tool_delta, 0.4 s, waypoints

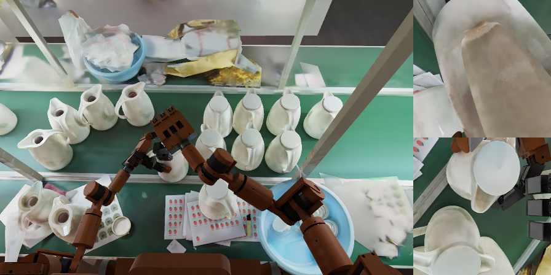R -159 1029 499, 16 97 -21, -33 -15 -93, 90, tips -130 -40 142, -193 -141 128, -171 -172 123, -146 -198 111. L -179 1145 490, 76 42 -50, 15 63 76, 89, tips -127 33 146, -188 154 115, -162 182 115, -131 202 102. Camera 1271, -1 88 47, 100 2 0

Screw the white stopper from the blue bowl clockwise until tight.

R502497501501504469499i500500500m499500500r500500500 L503501497499500499498t500500500i500500500m500500500r500500500
